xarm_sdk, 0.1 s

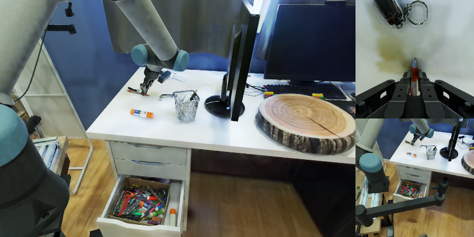R 324 613 25, -34 26 -91, -62 -78 1, 10. Camera 237 -313 490, 23 79 -57, 96 -27 1
arm.set_servo_cartesian([323.9, 613.0, 24.8, 179.6, 25.1, -38.5])
arm.set_gripper_position(101)

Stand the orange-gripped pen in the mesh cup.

arm.set_servo_cartesian([323.9, 613.0, 30.3, 179.7, 25.1, -38.4])
arm.set_gripper_position(0)
